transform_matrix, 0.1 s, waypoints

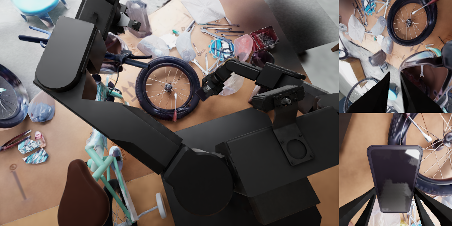R 391 -102 147, 0 30 -95, 91 40 13, 76. L 597 265 534, 29 -23 -93, -68 64 -37, 23. Camera 36 256 1075, 29 -10 -95, -31 -95 0
right matrix: -0.419 0.908 -0.002 0.391 0.864 0.400 0.304 -0.102 0.277 0.126 -0.953 0.147; gripper: 0.076
left matrix: -0.675 -0.680 0.287 0.597 -0.738 0.635 -0.229 0.265 -0.027 -0.366 -0.930 0.534; gripper: 0.023

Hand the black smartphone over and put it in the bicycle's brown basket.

right matrix: -0.477 0.879 0.020 0.423 0.819 0.436 0.373 -0.094 0.319 0.194 -0.928 0.186; gripper: 0.035
left matrix: -0.701 -0.643 0.308 0.587 -0.712 0.659 -0.244 0.247 -0.046 -0.391 -0.919 0.540; gripper: 0.024
